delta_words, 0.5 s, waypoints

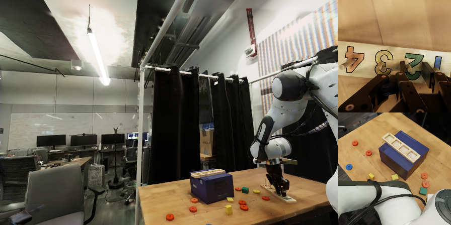R 608 368 814, 20 98 1, 6 0 -100, 25. Camera 395, 1 -14 99, 100 4 0

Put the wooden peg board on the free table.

R left 1 up 36 tipaway 0 open 3
